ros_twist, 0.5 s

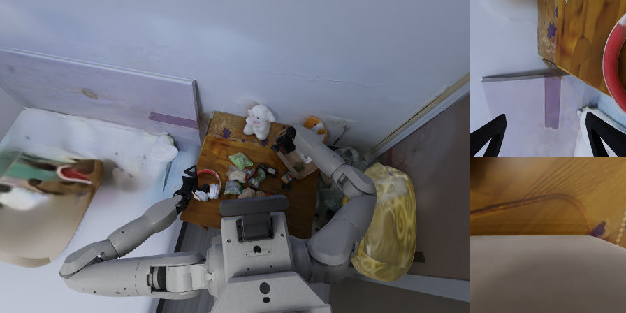R 606 -278 39, -8 15 -99, 90 44 0, 62. L 462 243 182, 85 -30 -43, -41 13 -90, 79. Camera 38 54 1375, 38 -2 -92, -10 -100 -2

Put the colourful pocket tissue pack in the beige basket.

right_twist: {linear: {x: -0.018, y: 0.005, z: 0.107}, angular: {x: -0.05, y: -0.03, z: 0.01}}
right_gripper: {position: 0.063}
left_twist: {linear: {x: 0.000, y: 0.000, z: 0.000}, angular: {x: 0.00, y: 0.00, z: 0.00}}
left_gripper: {position: 0.080}
